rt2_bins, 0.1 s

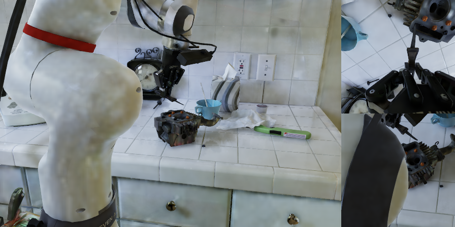R 612 64 133, 9 23 -97, -92 40 1, 21. Camera -369 -282 429, 89 30 -34, 32 -95 0

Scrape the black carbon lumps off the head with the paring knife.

0 121 134 127 129 127 136 255
